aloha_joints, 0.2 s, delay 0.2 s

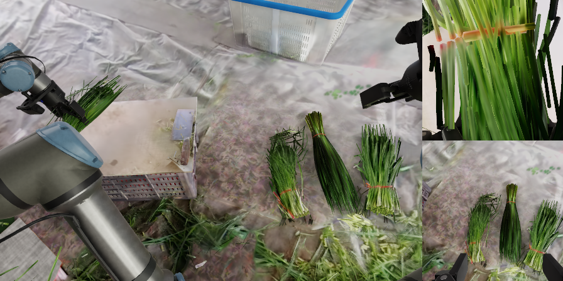R joints -74 -55 -111 -77 82 15, 383 -364 604, 48 -1 -88, -1 -100 1, 88. L joints -60 -132 -51 -100 80 -123, 708 506 367, -12 -23 -97, 42 87 -26, 77. Camera 16 8 1046, 60 2 -80, -11 -99 -11
[-1.043, -2.308, -0.890, -1.738, 1.400, -2.155, 0.88, -1.285, -0.965, -1.937, -1.349, 1.440, 0.257, 1.00]

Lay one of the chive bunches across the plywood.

[-0.963, -2.374, -0.818, -1.701, 1.352, -2.377, 0.42, -1.285, -0.965, -1.937, -1.349, 1.440, 0.257, 1.00]
